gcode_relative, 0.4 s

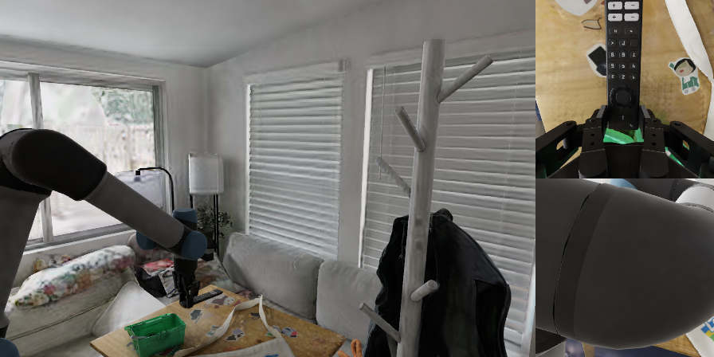R 532 198 80, 0 0 -100, 0 -100 0, 34. Camera -35 -736 632, 70 70 -14, 71 -71 1

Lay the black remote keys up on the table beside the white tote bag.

G91 G1 X-0.6 Y0.2 Z-21.3 A0.1 B0.1 C-0.1 S48.1
